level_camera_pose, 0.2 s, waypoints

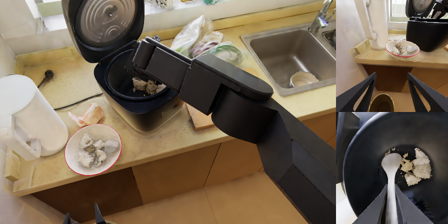R -94 605 556, -25 90 36, 90 35 -26, 15. L -227 683 138, -33 24 91, 94 0 34, 70. Camera 773, 0 83 56, 100 0 0
R477651389475590536590535474015 L443671284467524591594500534070

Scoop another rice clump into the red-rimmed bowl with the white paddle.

R477655389475590536590535474000 L443671284467524591594500533070
